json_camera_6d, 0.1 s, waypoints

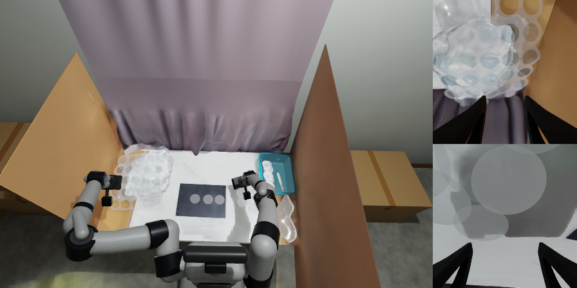R 148 252 1468, -12 30 95, -96 21 -19, 69. L -506 198 1155, -10 24 97, -99 -4 -10, 40. Camera 1387, 2 -56 -83
{"right": {"position": [0.148, 0.252, 1.468], "rotation": [0.255, 0.931, -0.263, -0.960, 0.210, -0.186], "gripper": 0.069}, "left": {"position": [-0.506, 0.198, 1.155], "rotation": [-0.019, 0.971, -0.239, -0.995, -0.043, -0.095], "gripper": 0.040}}

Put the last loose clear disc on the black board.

{"right": {"position": [0.158, 0.250, 1.474], "rotation": [0.317, 0.920, -0.232, -0.938, 0.268, -0.220], "gripper": 0.071}, "left": {"position": [-0.505, 0.198, 1.156], "rotation": [-0.017, 0.969, -0.245, -0.994, -0.043, -0.101], "gripper": 0.041}}
